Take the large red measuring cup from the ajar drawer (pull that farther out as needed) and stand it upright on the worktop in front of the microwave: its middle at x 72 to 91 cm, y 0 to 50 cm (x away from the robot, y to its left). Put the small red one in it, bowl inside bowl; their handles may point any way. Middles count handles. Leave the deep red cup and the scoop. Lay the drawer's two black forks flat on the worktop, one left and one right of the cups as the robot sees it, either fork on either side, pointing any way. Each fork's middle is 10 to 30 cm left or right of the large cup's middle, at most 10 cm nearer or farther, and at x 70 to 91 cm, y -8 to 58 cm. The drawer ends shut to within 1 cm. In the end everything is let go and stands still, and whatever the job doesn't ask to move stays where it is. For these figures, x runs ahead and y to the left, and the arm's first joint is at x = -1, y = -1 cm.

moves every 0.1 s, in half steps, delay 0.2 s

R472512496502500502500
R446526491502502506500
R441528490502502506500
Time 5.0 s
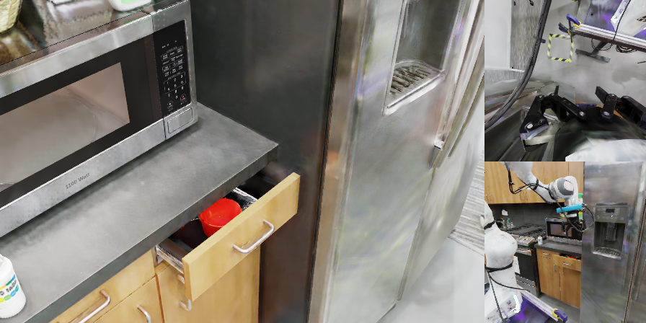C539 R608612432528596501447516416088e643516328

R427536487503504508500
R419538489503504510500
R411542486503504512500
R431532490503504508500
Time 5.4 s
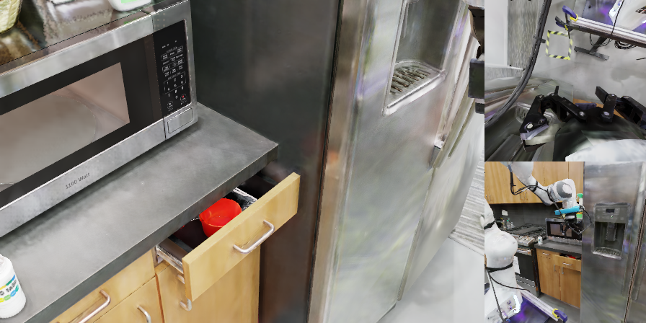C539 R600615430525597501447515416088e641516330

R431534490503506508500
R425536489503506510500
R413540486503506512500
R431532488503504510500
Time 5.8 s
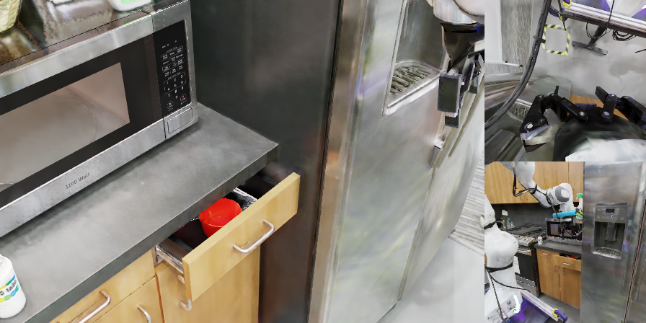C539 R589620429522598502446514417088e639516332

R429534487503504508500
R425536487503506510500
R413542486503506512500
R433534488501506508500
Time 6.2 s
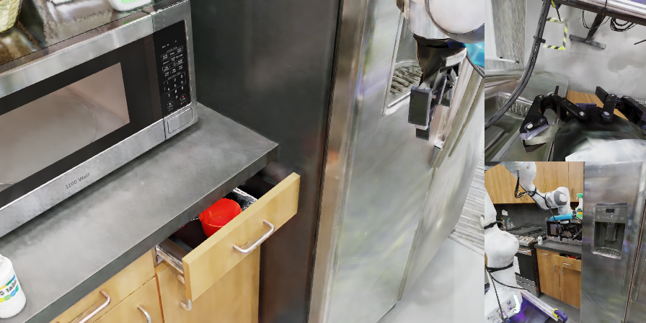C539 R579625427517598504445513417088e635516335

R430536492501506508500
R424538495503506510500
R410540496503506512500
R428532497501504508500
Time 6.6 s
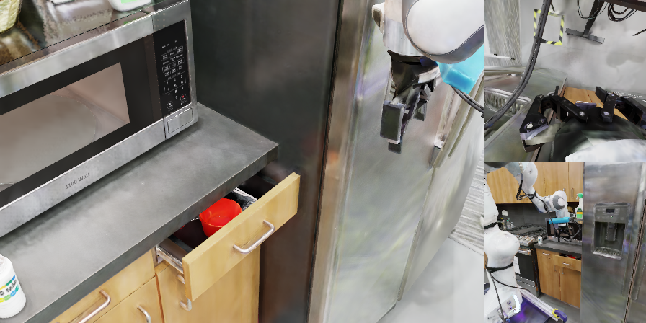C539 R569631425513599505444512418088e632516339

R426534501501506508500
R419536507501506510500
R409542508503506512500
R427534507501506508500
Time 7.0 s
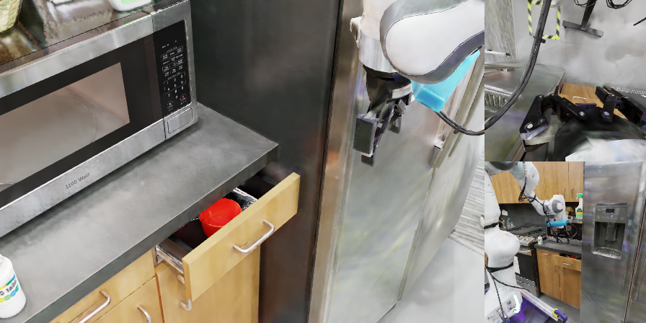C539 R559636424509599506443510419088e627517342

R425538511501506508500
R419542517501506510500
R411546520501506512500
R427538515501504508500
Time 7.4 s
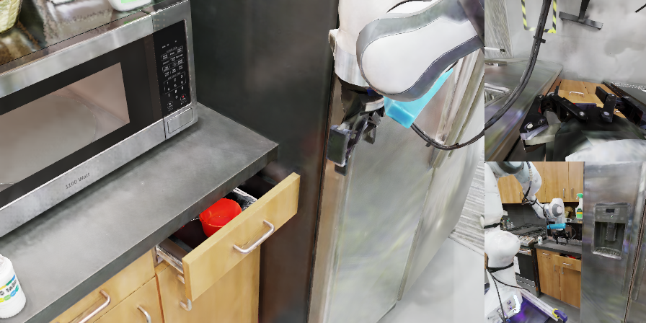C539 R549641425505600507441509420088e621518347

R427542519501504508500
R422544525501506508500
R414550529501506510500
R428540524499506508500
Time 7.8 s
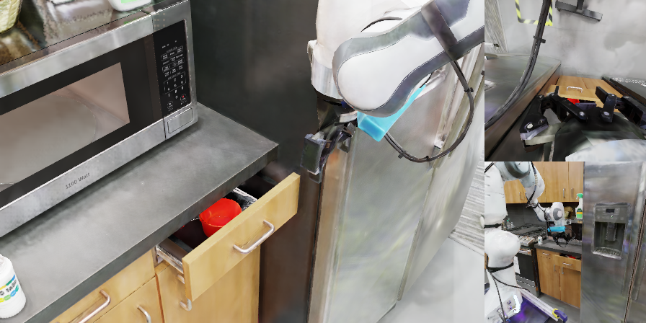C539 R539647427501600509440507420088e614521353

R428544528499504508500
R424548533501506508500
R417552539501506510500
R432544532501506508500
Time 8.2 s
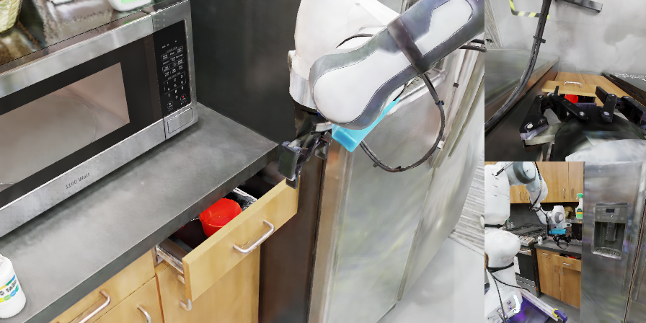C539 R530653430498600509439506421088e608525358

R430546534501504508500
R425548537501504510500
R417552541501506510500
R432544532501506508500
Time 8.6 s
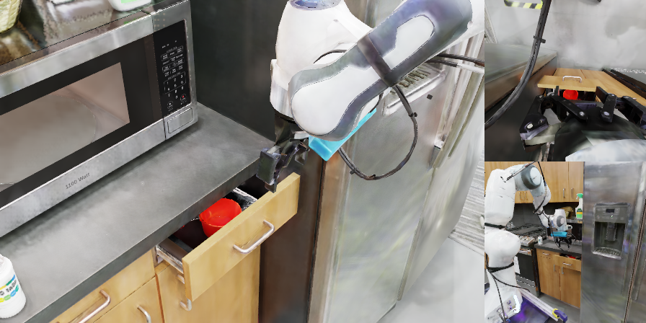C539 R522660434494599511438505421088e601531364

R430548534501506508500
R430548536501504510500
R427546537501504510500
R434544534501504508500
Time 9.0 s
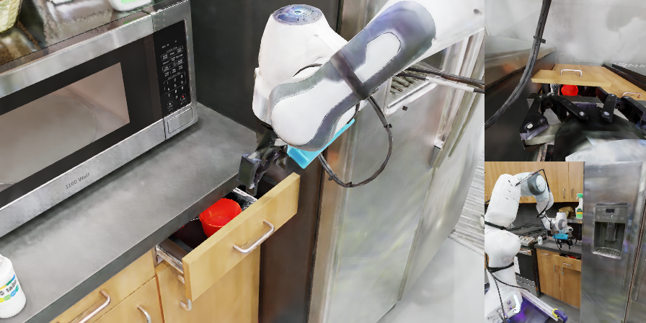C539 R513666439491599512437503422088e595537369

R440540530501504508500
R446534527500504506500
R455526521500504506500
R459520517500504506500
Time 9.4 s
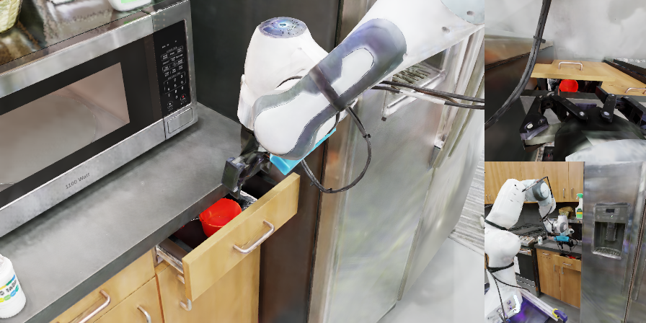C539 R506672443488598513437502422088e590543373

R465518514500504506500
R469516512500504506500
R471516512500504504500
R471514512500504504500
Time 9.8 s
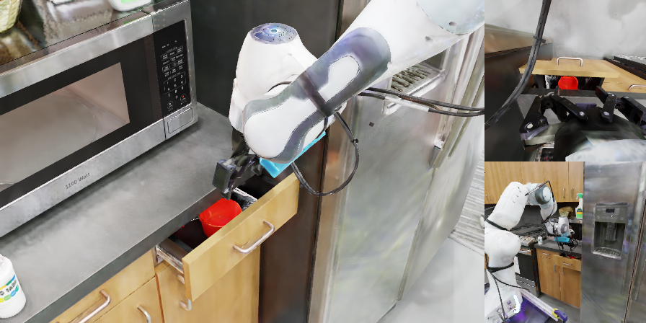C539 R502675446486598513437501423088e588547376

R473514510
R478510507
R484508503
R486506501
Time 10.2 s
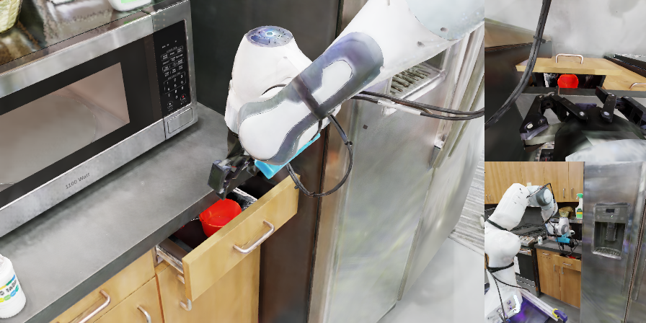C539 R500677447485598513437501423088e586549377

R488504501
R488502499
R490502499
R494502500
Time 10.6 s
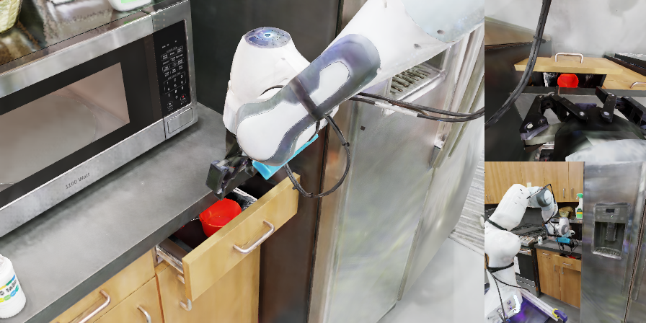C539 R499677447485598513436501423088e586550377

hold
hold
hold
hold
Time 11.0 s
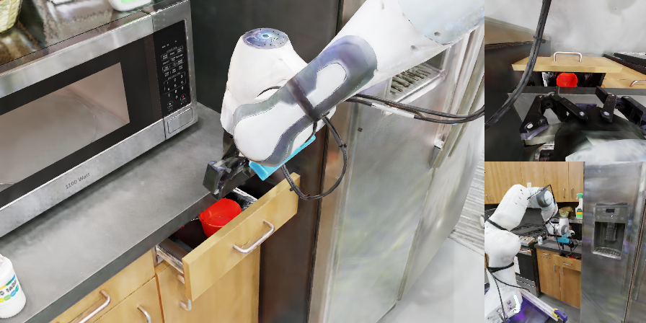C539 R498677447485598513435500424088e585551377

hold
R498530504502502500460
R496558506502502500460
R496562508502502500464
R493572512502500500464
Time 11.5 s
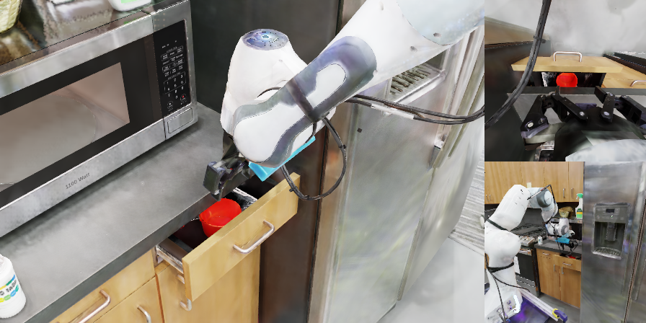C539 R498679447484598513435500424080e585552378

R489572515502500500474
R487574517502500500483
R485574519502500500492
R487554517
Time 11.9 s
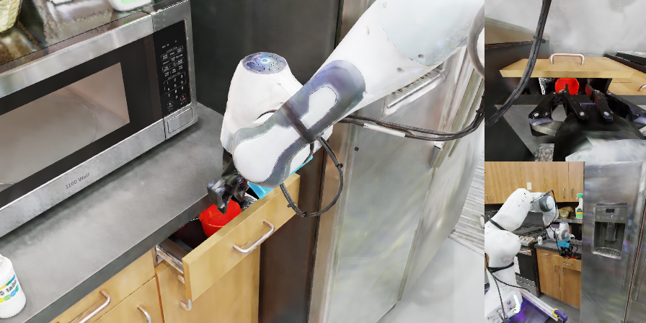C539 R497689447484598513434499424044e582558380

R491532513
R504510502
R519498491
R531494478
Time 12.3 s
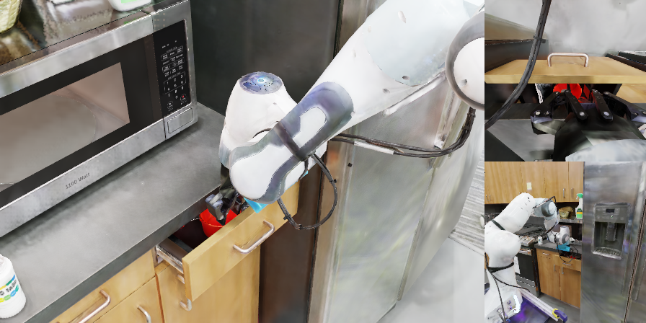C539 R496698448484598512434499425040e579565382

R544494467
R565492450
R587492431
R586492433498500494500
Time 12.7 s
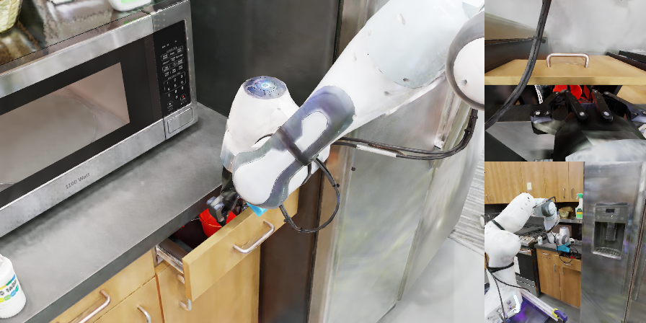C539 R496698448482597514434498425040e580564382

R601496420497500490500
R610496415497500490500
R601496420497500492500
R606494417497500492500
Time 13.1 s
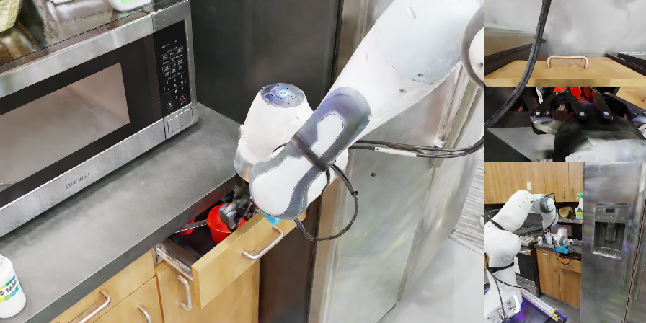C539 R503698442481597515435498424040e582559380

R610494413497500492500
R601494420499500492500
R606494417499500492500
R608494415499500492500
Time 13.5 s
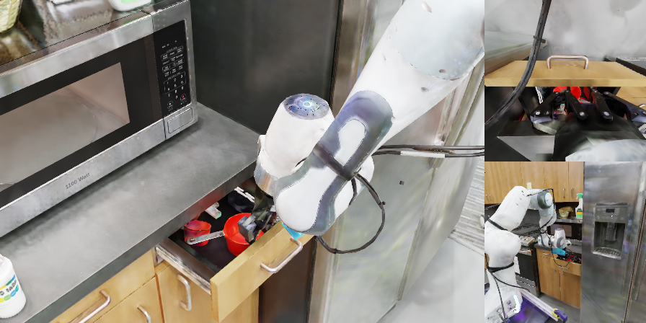C539 R512698434481597515435499424040e584553378

R599492422496500494500
R603492418496500494500
R606492415496500494500
R595492424496500494500
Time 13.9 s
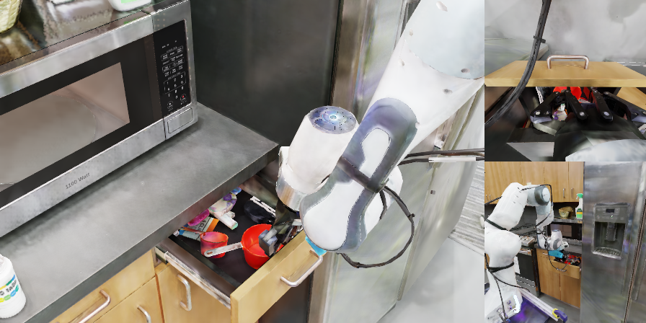C539 R521698426482597515434499425040e586548374

R593492426496500494500
R589492429496498494500
R584492433498498494500
R582492435498498494500
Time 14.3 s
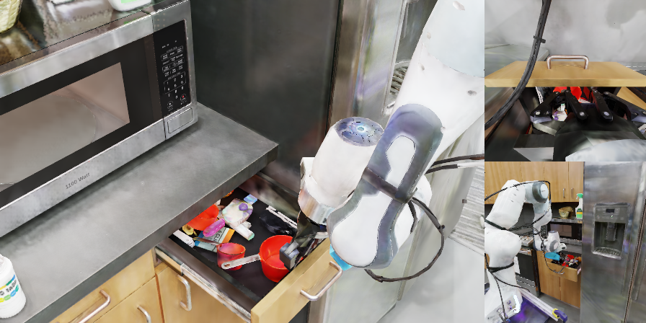C539 R530698419482597515434499425040e588544372

R557472458498498494500
R531450478498500494500
R509430515496500498500
R493414544494498502500
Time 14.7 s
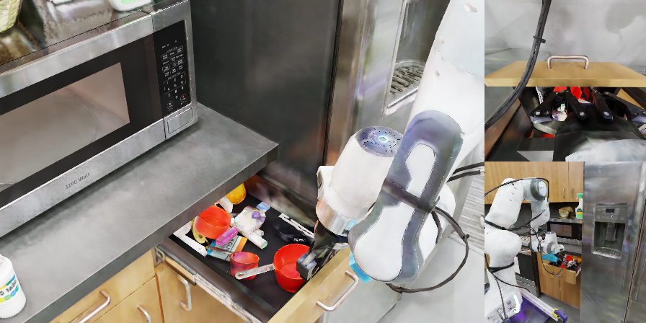C539 R536698413482597515434499425040e590541370

R496424562492498505494
R508442571492496507494
R516464565492494507500
R517480549492492505500
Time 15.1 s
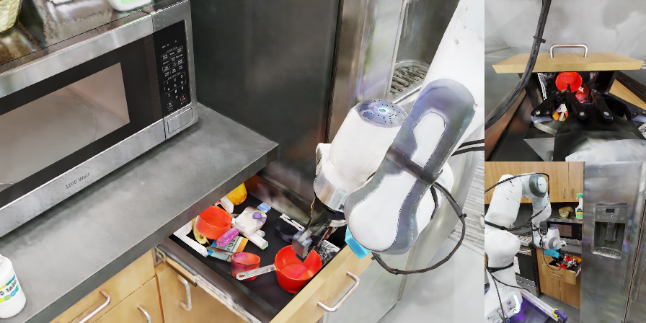C539 R534688420479597513432496427036e597537371

R510490525494492504500
R503496516494492502500
R499498510494492502500
R499498512494492502500
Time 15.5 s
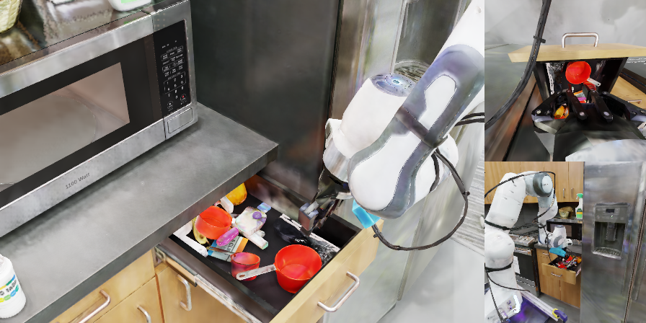C539 R536685429475596511432491427034e606536378

R503496514496492502500
R507496516496492502500
R507498514496492502500
R505498512494492502500
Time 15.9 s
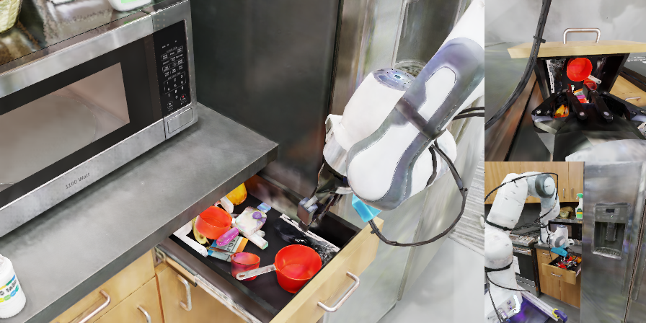C539 R535684431473596510432488427034e608537381

R505498508494492500500
R504498502496492500500
R502498498496492498500
R503498492498492498500
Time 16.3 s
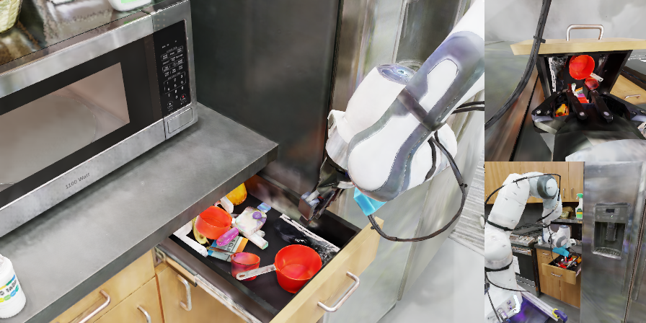C539 R536684434471595509433486427034e611538383

R503498492498492498500
R504498492498492498500
R506498494498494498500
R506498498
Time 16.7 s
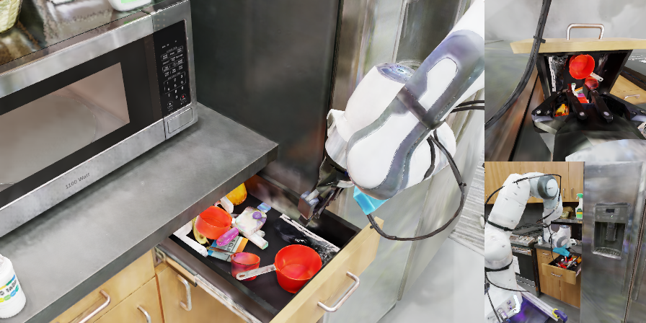C539 R535684434471595508434486426034e611538384

R504496500
R502496500
hold
hold
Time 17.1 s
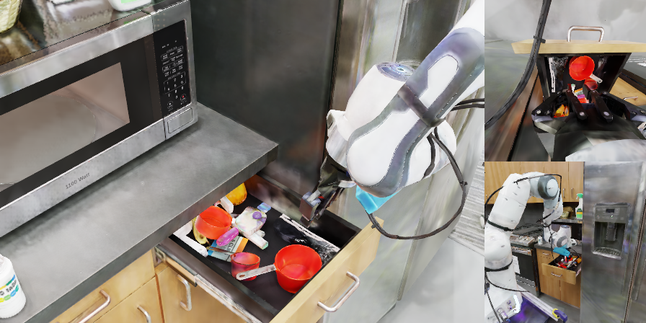C539 R536684434471596507435486425034e612538384

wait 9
R504530496498500498500
R504558494496500494500
R506584496494500494500
R500596498494500494500
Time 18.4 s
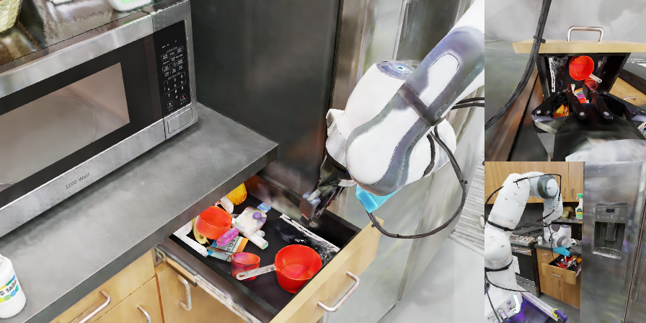C539 R536684434472596506435486425034e611539384

R494592504496500496500
R489582509
R487570513
R487560513
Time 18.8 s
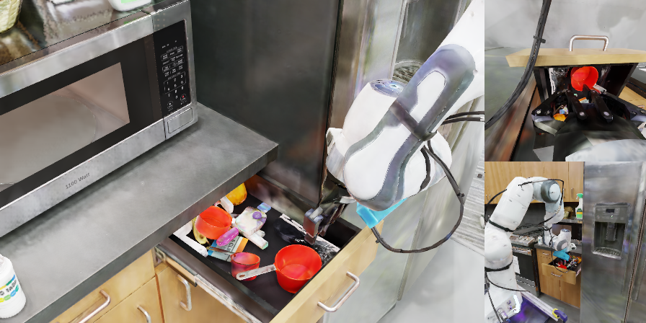C539 R539694431476597502435485426034e608543387

R489552513
R489544513
R489540513506498502500
R489538513506498502500
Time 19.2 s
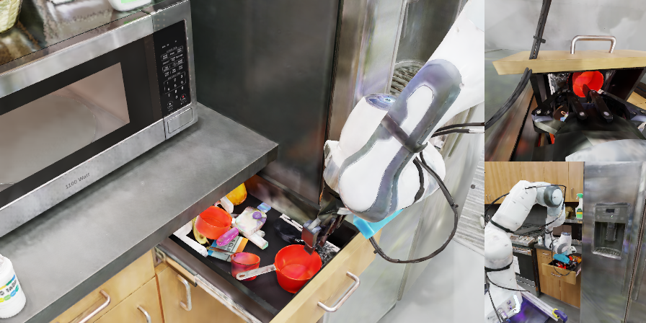C539 R539701431476597501434485426034e606548390

R489538513506496502500
R489538513506496502500
R489536513506496502500
R489532513506496502500
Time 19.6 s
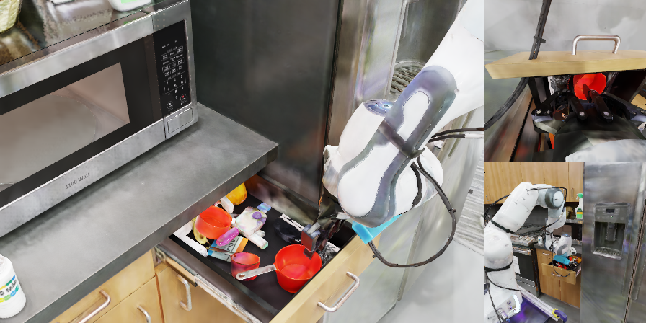C539 R539704431476597501434485427034e605550392

R489526513506496502500
R491522513506496502500
R491520513508498503500
R491520511506498502500
